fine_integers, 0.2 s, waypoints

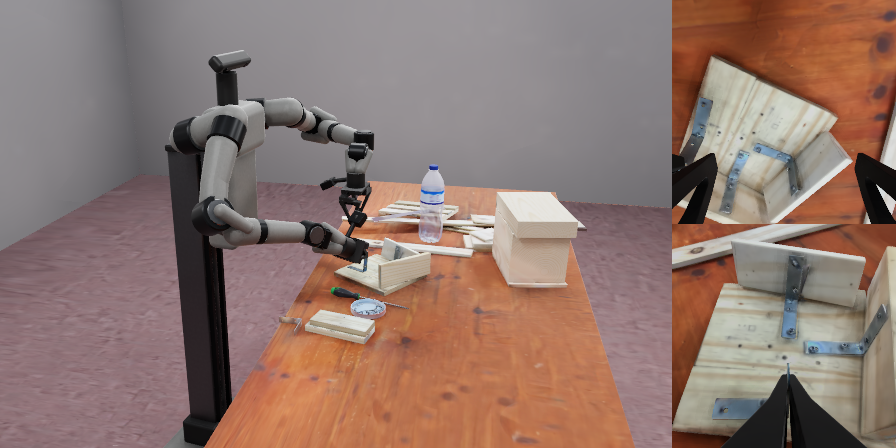R 377 61 96, 29 81 -51, 94 -34 0, 1. L 308 185 174, 0 0 -100, -4 100 0, 89. Camera 923 -1647 847, -33 88 -34, 94 35 0
37737,6090,9628,-18990,-13306,-10836,134,30766,18489,17445,-624,31380,-34,8913

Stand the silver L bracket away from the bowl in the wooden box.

37953,6898,9010,-19106,-12308,-11787,0,30766,18489,17445,-624,31380,-34,8889
